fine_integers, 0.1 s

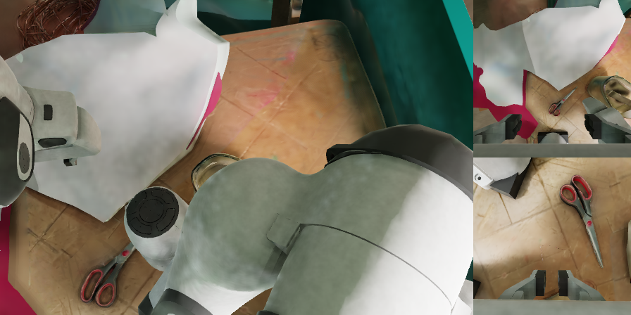R 203 26 96, -1 -2 -100, 92 40 -2, 14. L 326 191 318, -1 1 -100, -3 -100 -1, 78. Camera -5 -40 1053, 37 -6 -93, -17 -99 0
20328,2593,9622,17247,26242,-387,1428,32579,19133,31751,-31337,534,163,7800

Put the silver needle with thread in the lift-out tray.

19763,3250,8833,16556,26664,-195,1431,32579,19133,31751,-31337,534,163,7800
